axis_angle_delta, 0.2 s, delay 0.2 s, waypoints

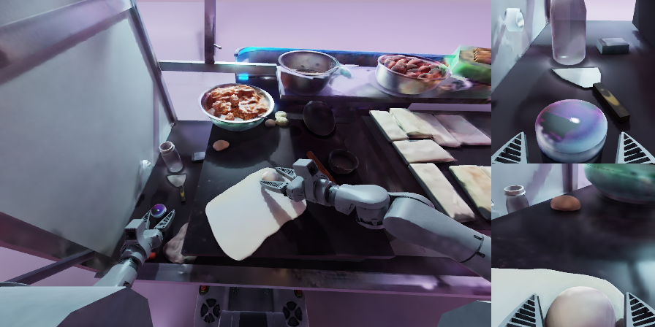R 456 -59 22, 60 60 -53, 70 -71 0, 79. L 368 391 -140, 88 6 -47, 7 -100 0, 87. Base. Head 0 50. Camera 53 23 580, 64 2 -77, 3 -100 0

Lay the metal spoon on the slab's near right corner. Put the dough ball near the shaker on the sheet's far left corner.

right position: -0.5 -0.6 0.9; rotation: -0.06 0.44 -0.90 0.7; gripper: 8.0
left position: -0.8 -0.2 1.2; rotation: -0.84 0.53 -0.09 0.7; gripper: 8.8
base: -0.1 0.0 0.0
